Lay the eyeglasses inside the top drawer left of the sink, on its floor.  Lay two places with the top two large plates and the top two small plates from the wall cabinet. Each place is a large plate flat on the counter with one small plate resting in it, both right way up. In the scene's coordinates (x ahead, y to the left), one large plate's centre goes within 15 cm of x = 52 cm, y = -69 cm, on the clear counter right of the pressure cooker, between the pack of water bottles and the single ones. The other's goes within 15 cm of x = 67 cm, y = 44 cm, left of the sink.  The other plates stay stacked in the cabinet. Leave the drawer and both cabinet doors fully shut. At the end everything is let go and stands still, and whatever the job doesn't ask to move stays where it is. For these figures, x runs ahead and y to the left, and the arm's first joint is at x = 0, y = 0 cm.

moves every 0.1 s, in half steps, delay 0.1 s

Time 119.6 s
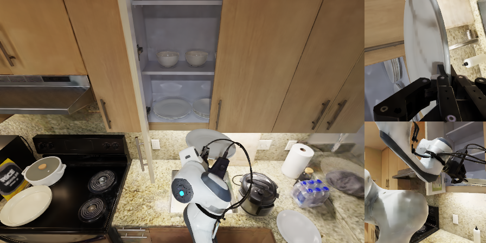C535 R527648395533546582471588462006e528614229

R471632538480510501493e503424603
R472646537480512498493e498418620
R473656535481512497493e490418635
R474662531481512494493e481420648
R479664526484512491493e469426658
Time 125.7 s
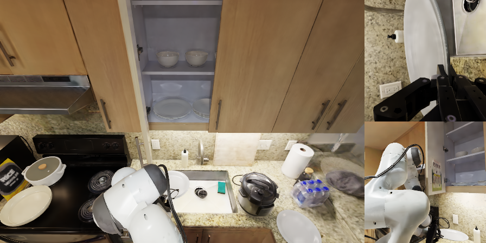C535 R472756408531546583491589455006e463614323

R432576509503496506493
R430580509503496506493
R428584507503496506493
R420590508503496506493
R435580503503496506493
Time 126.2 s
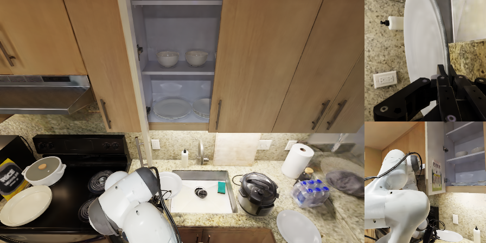C535 R458765412528545585490589456006e455623326

R434586501503496503493
R432590503503496503493
R424596503502494504493
R438586500500494503493
R438592500
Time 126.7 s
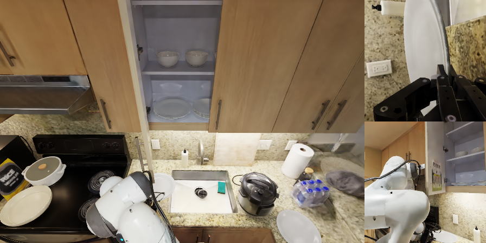C535 R447773415525544586490590457006e450632328

R436598499501496501493
R431604499501496501493
R443594494
R446604494499494501493
R447610492
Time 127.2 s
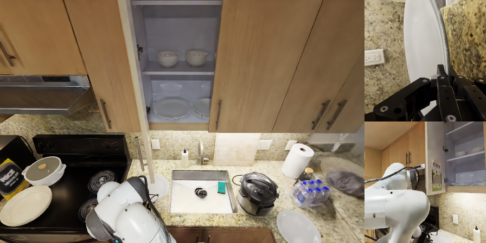C535 R436782417523543587490590458006e445642330

R445620495
R457604491
R467610489496496502493
R477614487494498503493
R488604484494498503493
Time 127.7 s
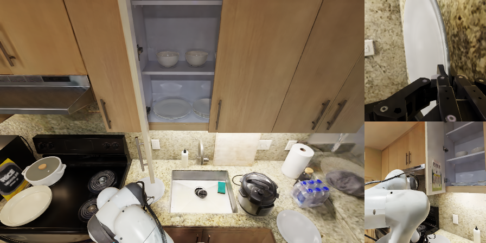C535 R428793419521543588491590458006e442654332

R493594480494500503493
R499580477493500502493
R500572476494500503493
R500566476494500503493
R502566474493500502493
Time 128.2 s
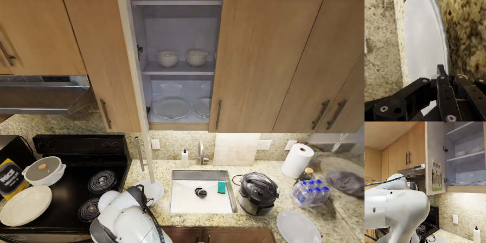C535 R427800420520543588491590458006e441661333

R503562473493500502493
R504558471493500502493
R506550473490500502514
R506542476486500503511
R505542474482500505517
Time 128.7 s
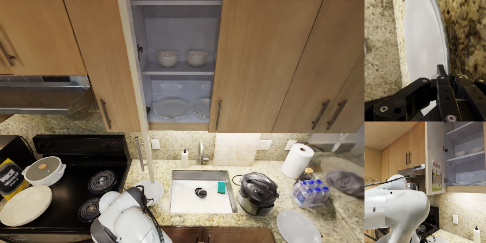C535 R426801421520543588491590458011e442662333

R507548469476500505508
R507558460471500506506
R508566453469500507500
R508566450472500507500
R506564446476500505500
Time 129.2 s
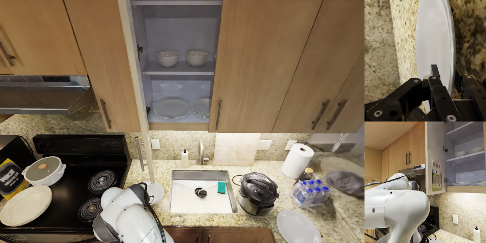C535 R426799423520549585489587453024e444659335

R504566439480500504500
R503568435483498504500
R501570428483498504500
R502572423483500504500
R504570422485500502500
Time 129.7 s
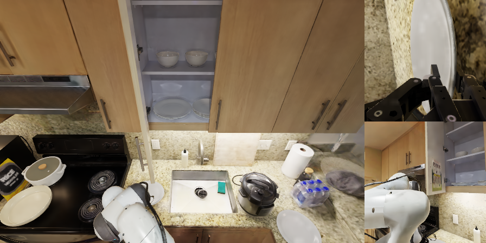C535 R425801421519551584489586451024e444659336

R504568422486500503500
R503560416487500502500
R502552409489500503500
R530526411487502496500
R559498415484502491500
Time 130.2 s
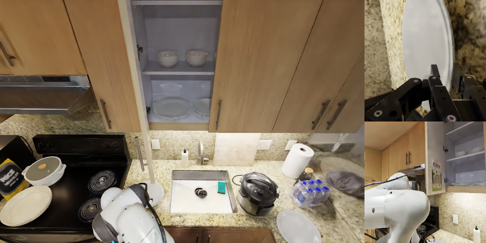C535 R424802417519552583490585449024e444657335

R593468420482504484500
R617448420479504478500
R631438416476504476500
R635436409473506476500
R635440404472506477500
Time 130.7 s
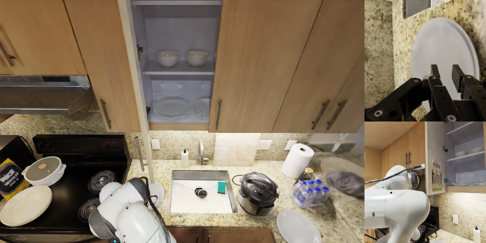C535 R439788413527551582500585447024e446643332

R633444402471506479500
R633448402471506481500
R632450404470508483500
R632450406470508486505
R631450411470510489505
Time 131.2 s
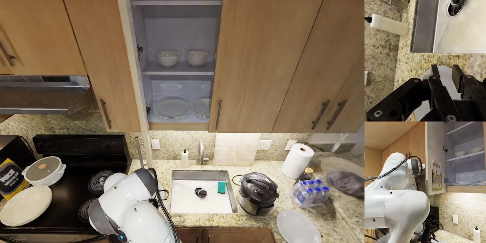C535 R463770405539552576511579440024e456624327

R629452415469510493506
R628454419467510494500
R613462427469510499500
R596470436472508501500
R581478444475506504500
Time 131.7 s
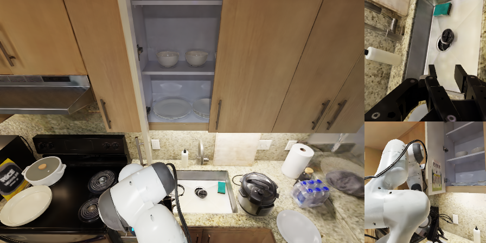C535 R491755398551556565513570430031e471608321

R552494452479504505500
R549498458479502508500
R554496462479502508500
R566492466476504508500
R550498470479502508500
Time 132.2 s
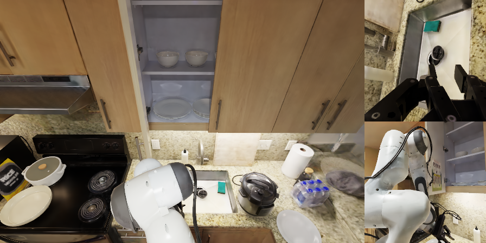C535 R503748394554560559511564424031e482600317

R551494474481502509500
R553492478481502512500
R563490479478504512500
R547496481481502512500
R549496485482502514500
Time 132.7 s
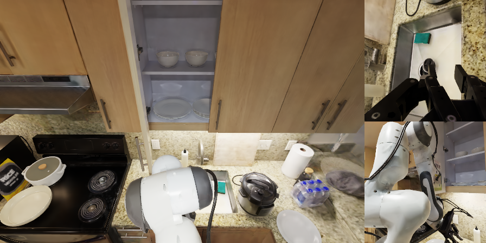C535 R517743393557565550506557418031e493596312

R546496488481502515500
R546498491481504515500
R542500493484504515500
R524504495488502513500
R514508499489502512500
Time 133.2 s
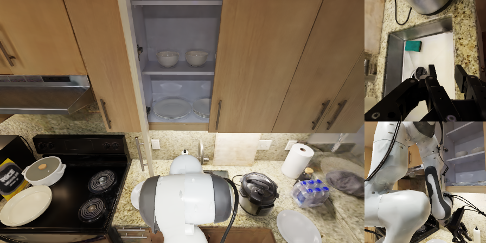C535 R531738392556572542500550414031e502593308

R509512502489500512500
R507512504489500512500
R506514505491500510500
R505512507492500512500
R503514506493500510500
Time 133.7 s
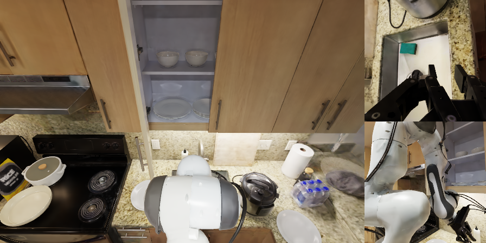C535 R535736393555575538497546411031e505592306

R503512508493500510500
R502514507493500510500
R496514507495500509500
R492516506498498509500
R487518505498498509500
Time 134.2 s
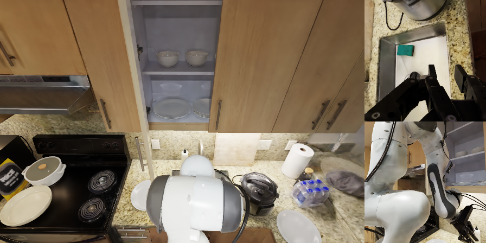C535 R537735393554576535496545411031e506592305

R487518505498498509500
R487518505498498509500
R487518505498498509500
R490518505497498506500
R496516504
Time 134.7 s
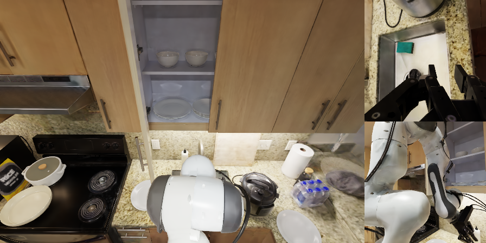C535 R536736393552578535495544411031e506592305

R499514504
R500510503
R500506503
hold
hold
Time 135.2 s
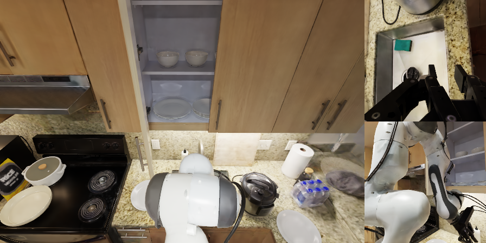C535 R536738394551579535495543410031e505593308

R497498500
R496498499
R496498499
R496498499
R496498499
R496498499
R496498499
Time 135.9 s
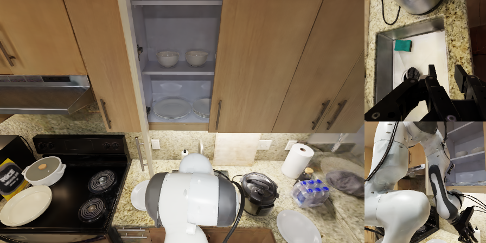C535 R536738394551579535495543410031e505593308

R498490509e503498494
R497472536506502500500e503498494
R499442578513504498500e503498494
R501406623518506498500e503498494
R501368658522508496500e501498493
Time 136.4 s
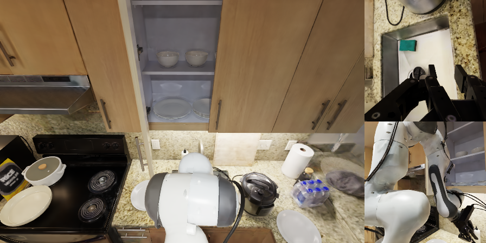C535 R535732402551577537490548413031e504593308

R501334680527510497500e502498491
R495306688530512500500e502498491
R487284683530512506500e502498491
R476270671529512510500e501498493
R466264653528510514500e500498494
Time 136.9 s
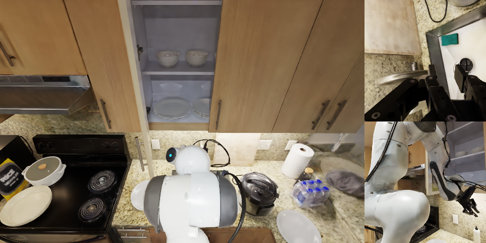C535 R530696438551571549479565427031e504593306

R455266632525506517500e498498496
R448278610522502517500e497500497
R449300586519498518500e496500499
R453330566513496515500e496500502
R464368545509496511500e496502504
